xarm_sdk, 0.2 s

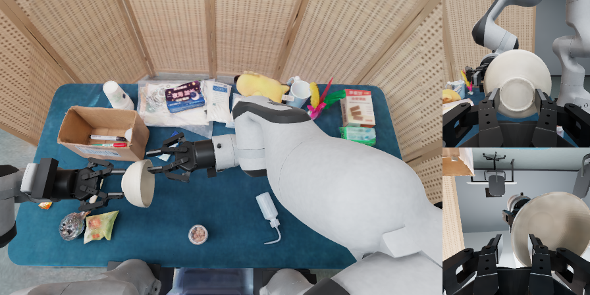R 326 156 273, -21 98 3, -98 -21 0, 34. L 265 235 268, 7 -100 0, -100 -7 0, 45. Camera 148 -27 861, 36 2 -93, 5 -100 0
right.set_servo_cartesian([326.0, 155.6, 272.5, -4.3, 88.4, 97.7])
right.set_gripper_position(341)
left.set_servo_cartesian([264.6, 235.2, 268.2, -49.8, -89.7, 143.7])
left.set_gripper_position(454)

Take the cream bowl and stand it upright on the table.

right.set_servo_cartesian([325.7, 164.8, 271.7, 50.7, 89.6, 152.3])
right.set_gripper_position(336)
left.set_servo_cartesian([264.6, 235.2, 268.2, -61.2, -89.6, 155.2])
left.set_gripper_position(53)
